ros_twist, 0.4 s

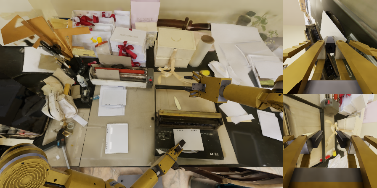R 631 -222 206, 64 13 -76, 77 -7 64, 43. L 368 -198 48, 48 -71 -51, -27 44 -86, 0. Camera 306 34 703, 47 -5 -88, -4 -100 4

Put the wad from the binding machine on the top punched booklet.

right_twist: {linear: {x: 0.000, y: 0.000, z: 0.000}, angular: {x: 0.00, y: 0.00, z: 0.00}}
right_gripper: {position: 0.045}
left_twist: {linear: {x: -0.048, y: 0.011, z: 0.001}, angular: {x: 0.01, y: -0.01, z: -0.01}}
left_gripper: {position: 0.000}
